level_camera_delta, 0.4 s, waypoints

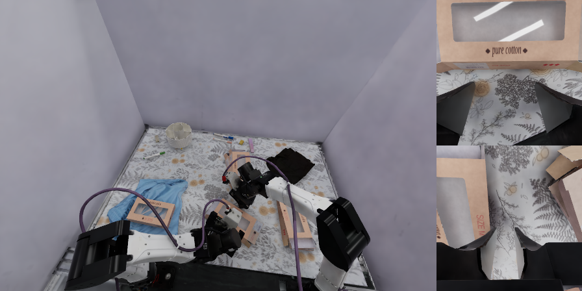R 131 762 326, -36 92 15, 52 6 85, 26. L 45 773 200, 35 73 59, 83 4 -55, 88. Camera 805, 2 75 66, 100 -3 0

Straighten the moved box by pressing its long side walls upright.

R497521502501501501499 L512511509502499495501
